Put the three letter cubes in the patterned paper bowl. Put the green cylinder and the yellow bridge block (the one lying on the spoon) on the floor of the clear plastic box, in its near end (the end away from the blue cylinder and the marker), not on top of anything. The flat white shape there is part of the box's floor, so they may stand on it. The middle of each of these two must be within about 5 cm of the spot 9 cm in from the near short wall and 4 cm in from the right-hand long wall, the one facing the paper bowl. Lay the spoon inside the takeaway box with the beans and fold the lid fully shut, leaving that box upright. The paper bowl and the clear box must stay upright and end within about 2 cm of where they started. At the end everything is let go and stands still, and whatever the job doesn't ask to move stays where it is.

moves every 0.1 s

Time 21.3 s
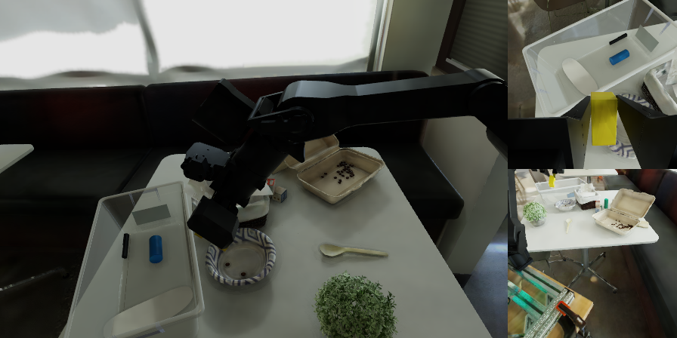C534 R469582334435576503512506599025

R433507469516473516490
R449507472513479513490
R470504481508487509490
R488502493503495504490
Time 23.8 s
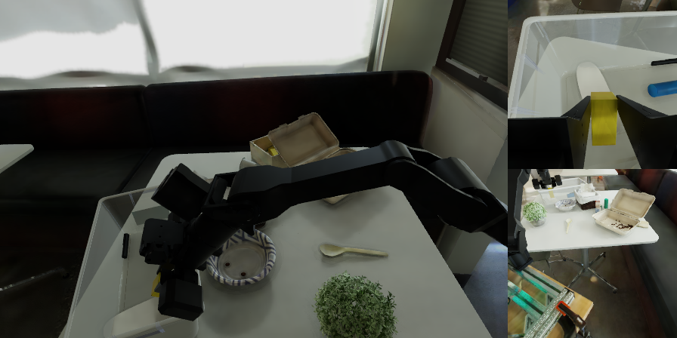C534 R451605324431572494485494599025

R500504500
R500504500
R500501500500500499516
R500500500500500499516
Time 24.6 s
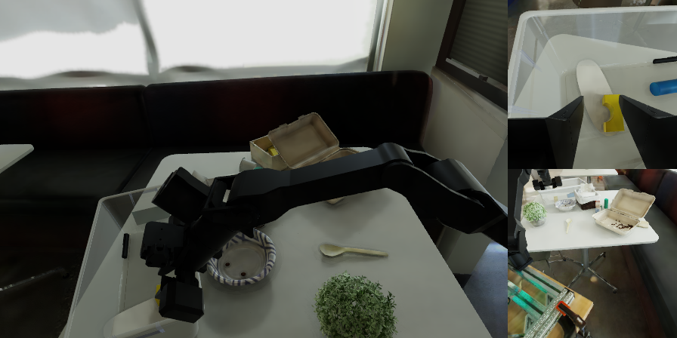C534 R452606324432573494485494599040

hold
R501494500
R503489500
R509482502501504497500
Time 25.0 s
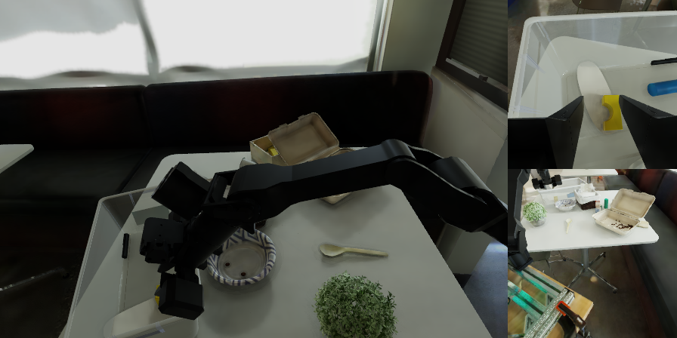C534 R452604324432573494485494599040

R515479505502507494500
R524475508502509493514
R530472511501509493514
R530476511500508493506
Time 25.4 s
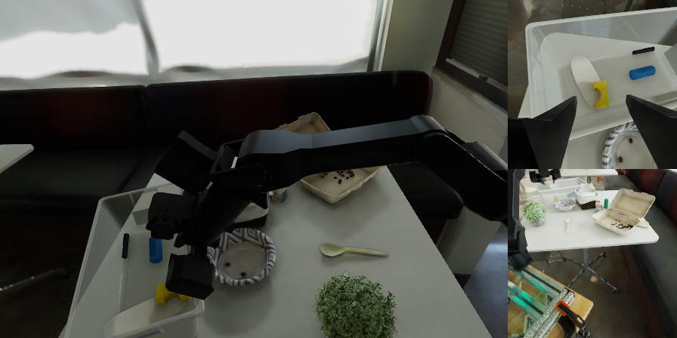C534 R462593327439579504496492600055

R526480510500508493500
R514490506500504496500
R505497502
hold
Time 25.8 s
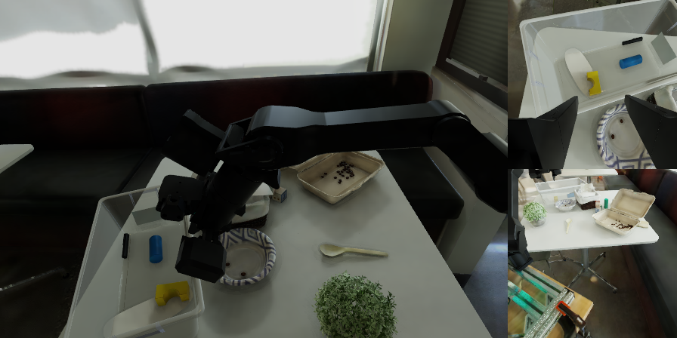C534 R467589330443582507501491600054

hold
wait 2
R503502503500501499500
R513511512500502495500
R526519525500503491500
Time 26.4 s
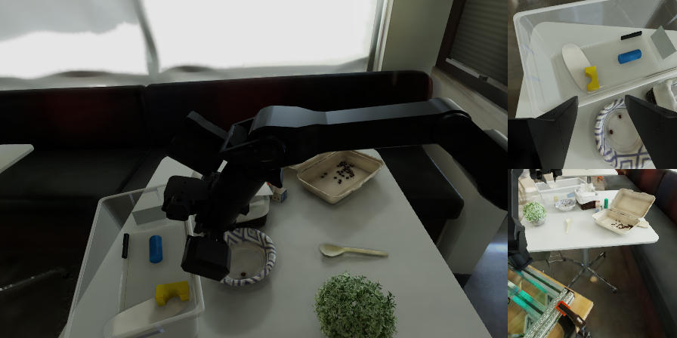C534 R470591333447584508502492600054

R541528535500504486500
R555533539500505483500
R566536539499505481500
R574536536497505480500
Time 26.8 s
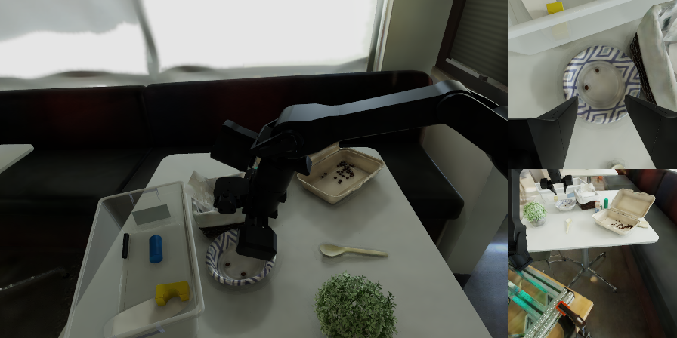C534 R494604348469595510506492599054

R579535529496505480500
R580531521495505481500
R574527513494504483500
R564521507494503487500
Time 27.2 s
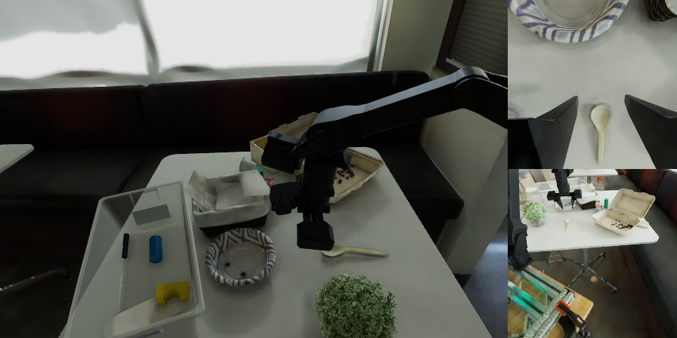C534 R524614356494600503511497599054

R549515503496503490500
R530509500497502494500
R512503499
R503500500
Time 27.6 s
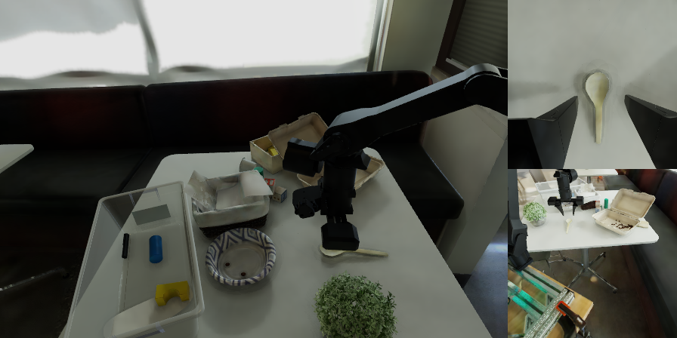C534 R535617356501600500513500599054

hold
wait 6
R499511500501499500500
R497532498500497500500
R498538498500497499500
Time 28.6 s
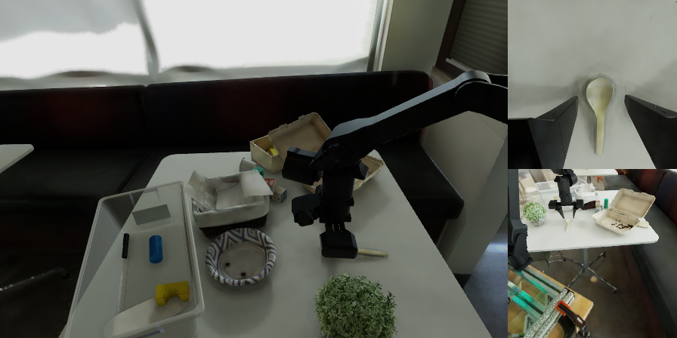C534 R534624355500600500511500599054

R500522498
R500505500
hold
hold
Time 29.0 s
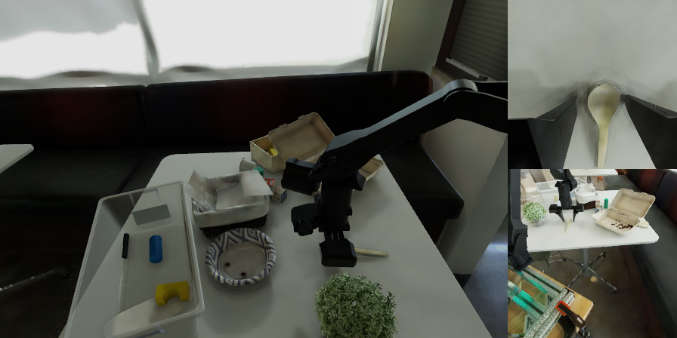C534 R534628355501600500509500600054

hold
R501501500500500500495
R500500500500500500495
R501500500500500500495
R500500500500500500495
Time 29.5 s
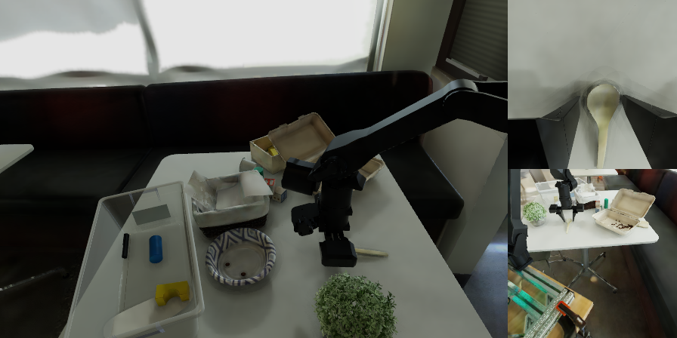C534 R534628355501600500509500600044

R501500500500500500495
R500500500500500500495
R500500500500500500495
R499500500500500500495
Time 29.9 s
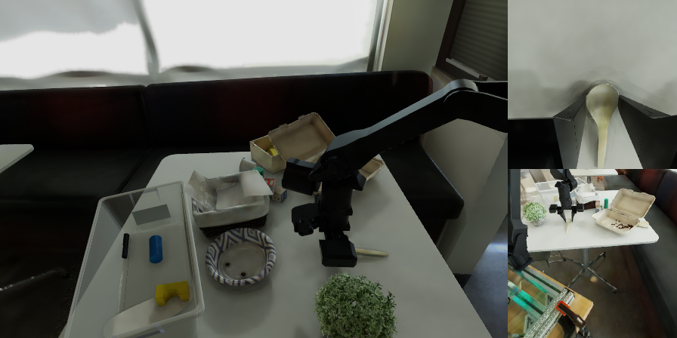C534 R534628355501600500509500600035

R500500500500500500495
R500500500500500500495
R501500500500500500495
R500495500500500500508
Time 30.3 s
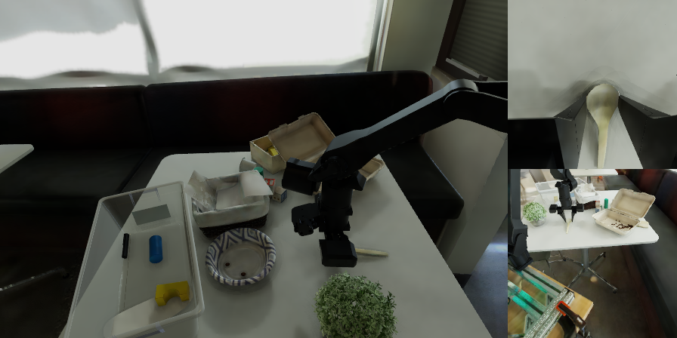C534 R534627355501600500509500600033

R500489499
R501482505501496501500
R502477511501492501500
R505473522502490501500
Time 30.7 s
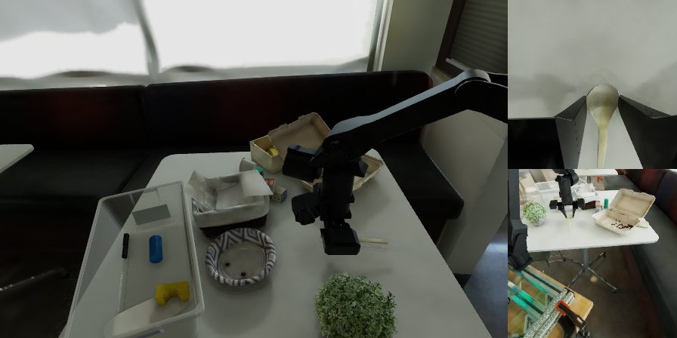C534 R534621357500600501504499600033

R506470529502490501500
R506474529502490501500
R505478525503489501500
R503489513502493501500
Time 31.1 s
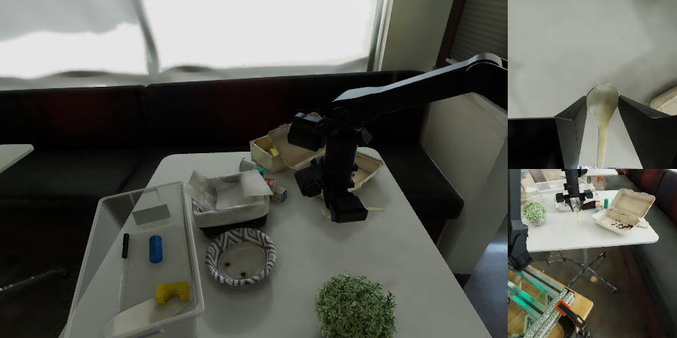C534 R537611368498600503489497599033

R501496505
hold
hold
hold
R499500504500499500500
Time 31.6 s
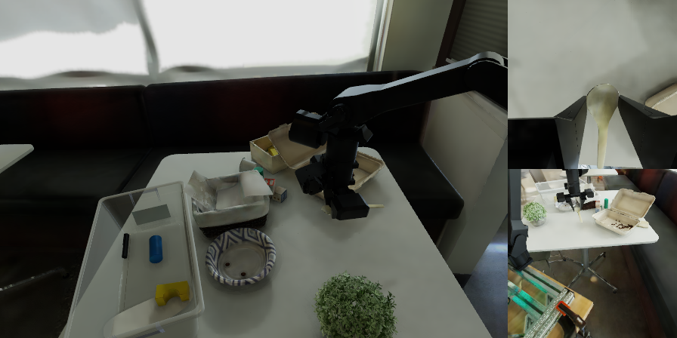C534 R537610369498600503488496599033

R498499518501496500500
R499499536502492500500
R502499552503488500500
R506501561504486500500
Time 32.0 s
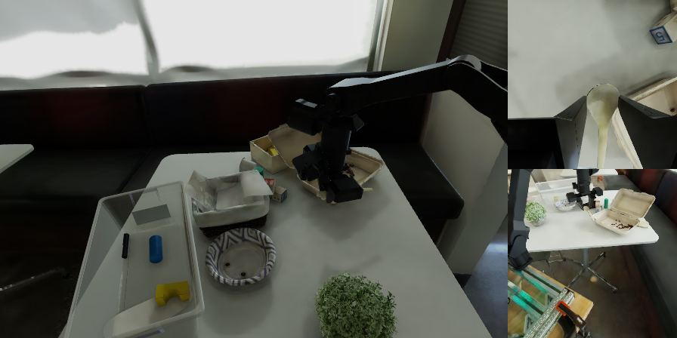C534 R537610385496600505476494597033

R511502564504485499500
R516504562504486499500
R519504556504487499500
R518505543503490499500
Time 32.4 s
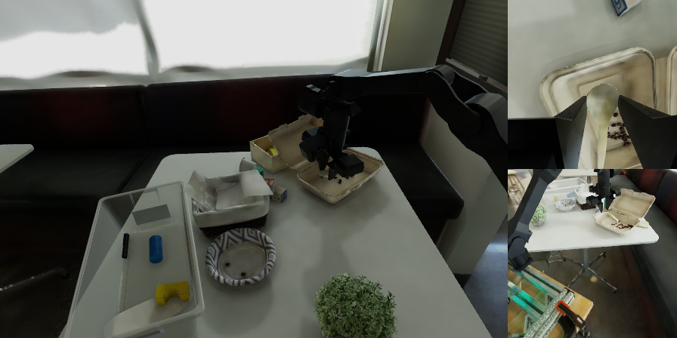C534 R543612408495600509458490590033

R512504525502494499500
R505502510
R500500502
hold
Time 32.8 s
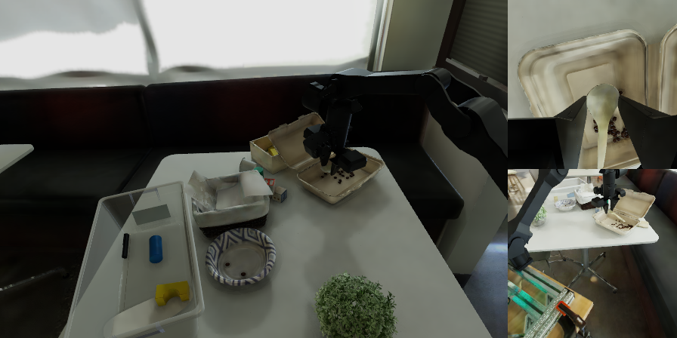C534 R545612413495599509455489589033

hold
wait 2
R501506500499500499500
R501511500497500499500
R500514500497500498500
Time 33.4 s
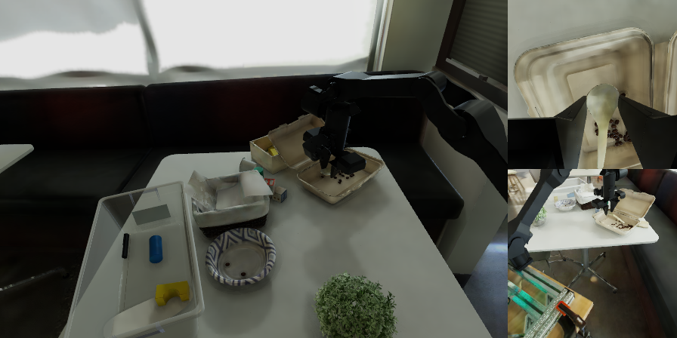C534 R545615412496600508455491589033

R500513500498500498500
R499513500498500499500
R500513500497500499500
R500514501
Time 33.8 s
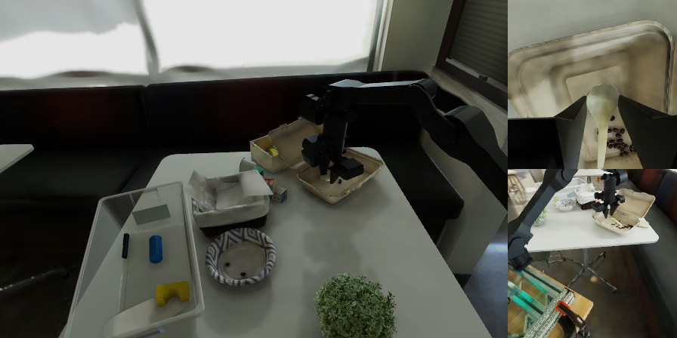C534 R545620412498600504455496589033

R499514501
R499510500
R500507500
R500504500
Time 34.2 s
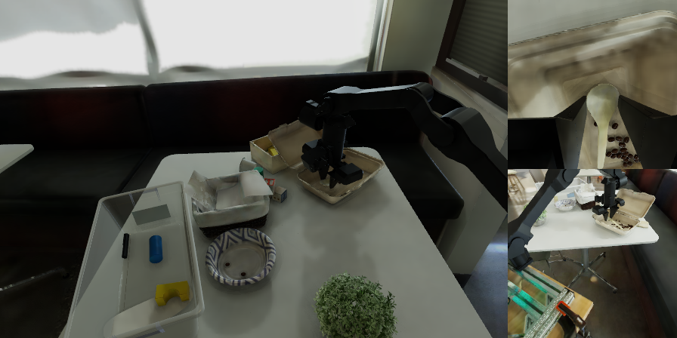C534 R545624412499600504455496589033

R500502500
R500502500500499499514
R500500500500499499513
R500500500500500500506
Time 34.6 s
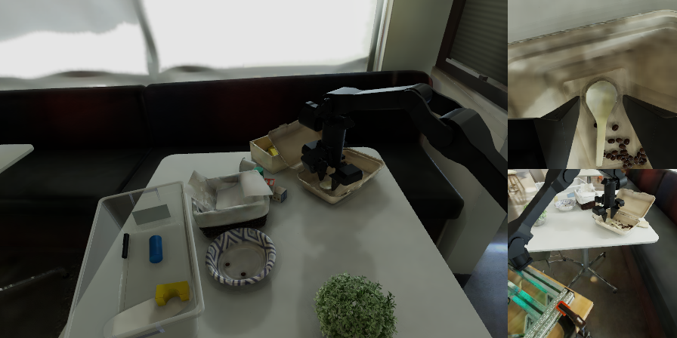C534 R545625412499600503454497589049

hold
hold
hold
hold
R499494500
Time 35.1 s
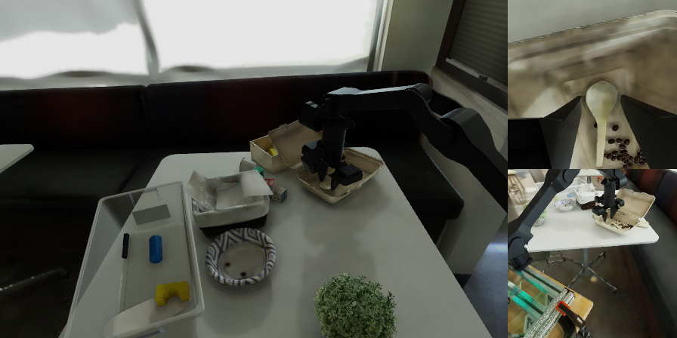C534 R545625412499600503454496589045

R500489500
R495480502503506501495
R489475504507512502495
R482475507510515505495
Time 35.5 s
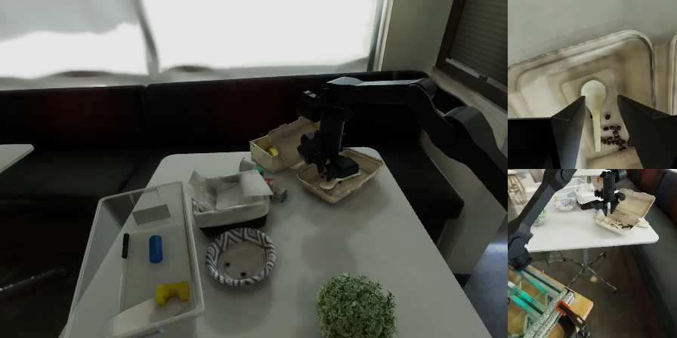C534 R542616414497599510464490593038

R480477510512515507495
R487487506507509505495
R496496502502503501500
hold
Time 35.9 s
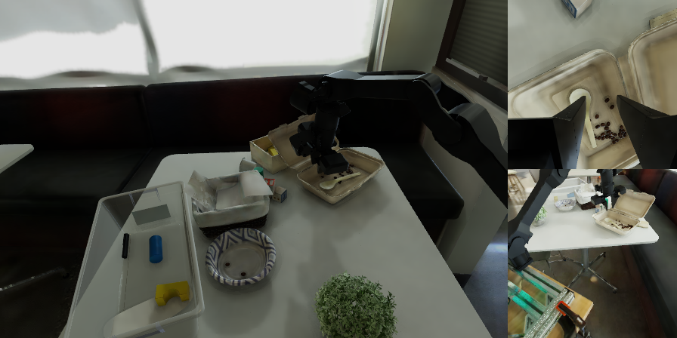C534 R538612416495598519475480595035

R501502499
hold
hold
R499500501501501500500
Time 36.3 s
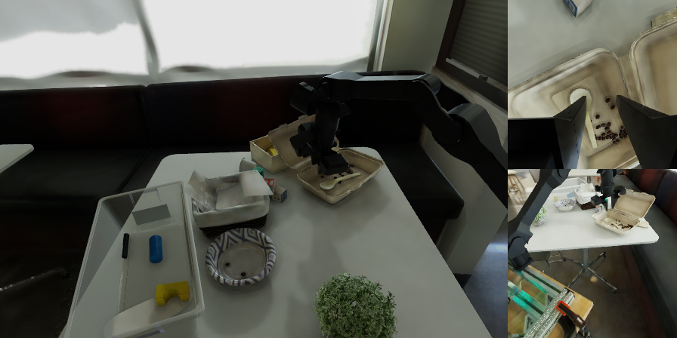C534 R538612416495598519474480595034

R496499503502504502500
R493498506504509504500
R490497508506513505500
R486496510508516507500
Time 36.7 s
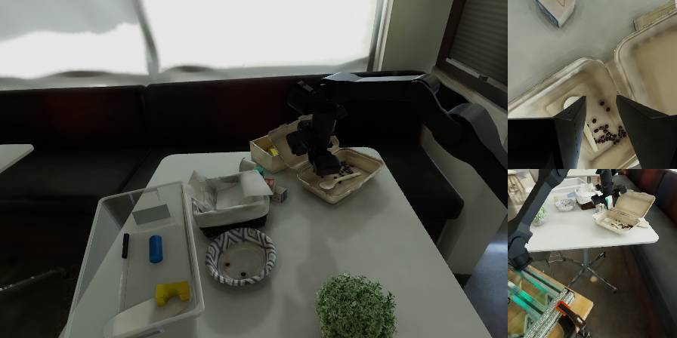C534 R534612418493596527488473595034

R483494511509519510500
R482493511509521512500
R480490512510523514500
R479487511510524516500
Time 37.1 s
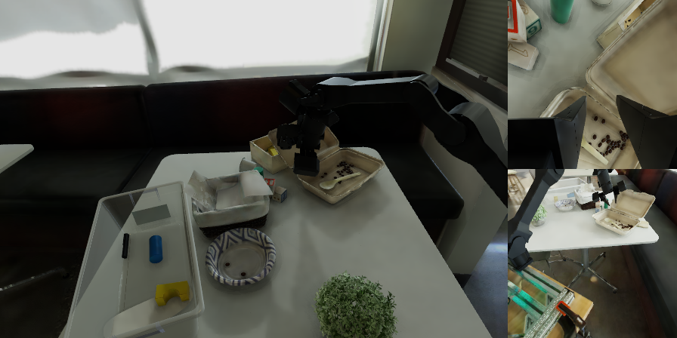C534 R526609423488590543522460589034

R478486511510524519500
R479486509509524521500
R480485508509523521500
R481484506508521521500
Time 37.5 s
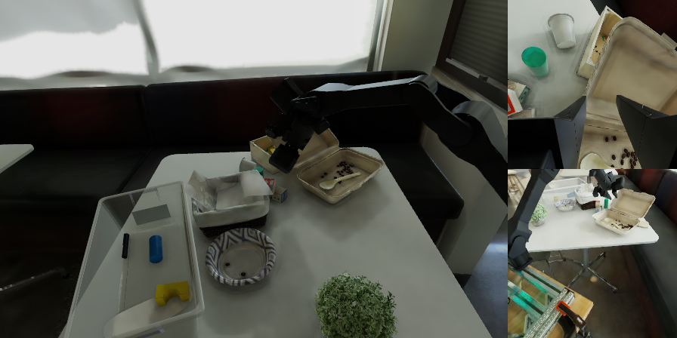C534 R517603427482578559560461570034

R482483505507519522500
R484485503505517521500
R487487502504515519500
R490488502504512516500
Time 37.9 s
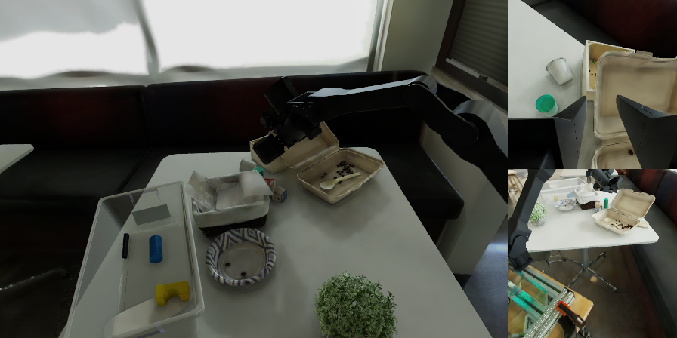C534 R511597428478568570583476550034

R493491501503508512500
R496496500501505506500
R499499500500502502500
hold
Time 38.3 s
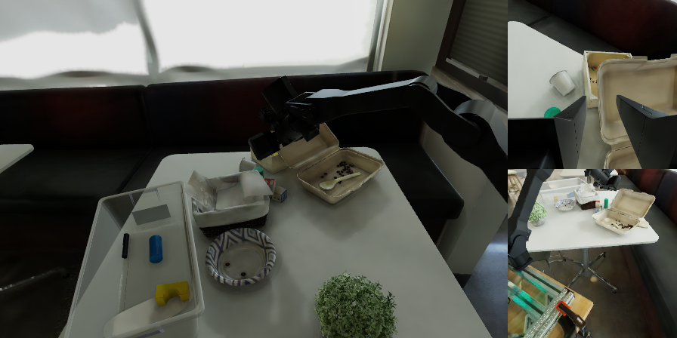C534 R509595429477564573588481544034

hold
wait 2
R499503504
R499506508501501499500
R498507511
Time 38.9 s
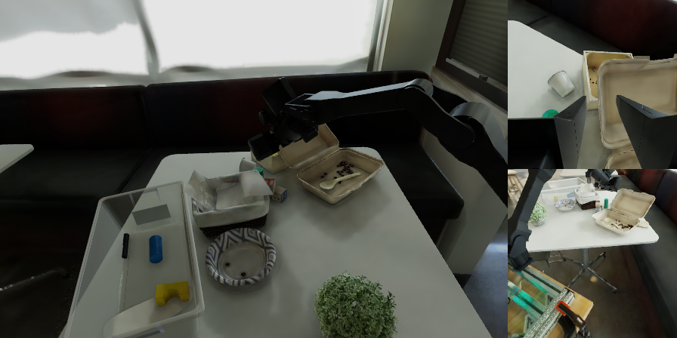C534 R509597430477564573588481544034

R498507511501502499500
R498507511
R499507511
R499506508
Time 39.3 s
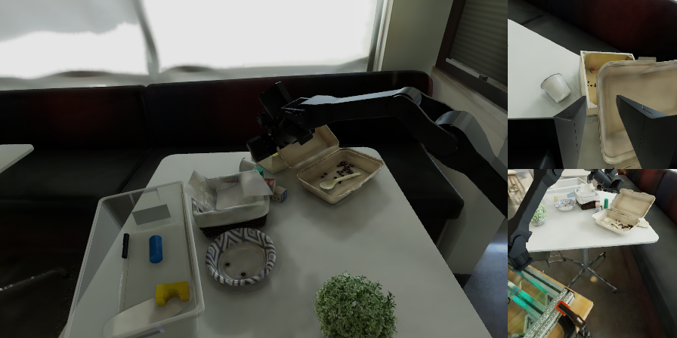C534 R508600435479564574588480542034

R499504506
R498502503
R499501502
R500500501501500500495
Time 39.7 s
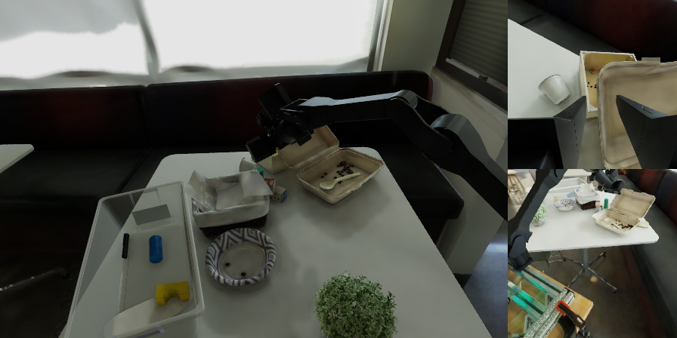C534 R508601436479564574588480542032

R500500501501500500495
R500500500500500500495
R500499500500500500495
R500500500500500500495
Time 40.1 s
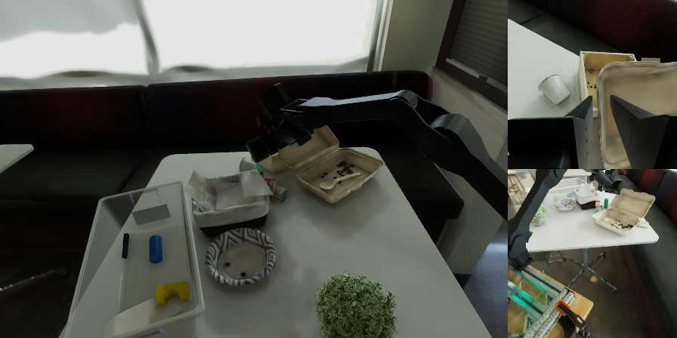C534 R508601436479564574588479542020

R500500500500500500495
R501500500500500500495
R500500500500500500495
R500500500500500500495
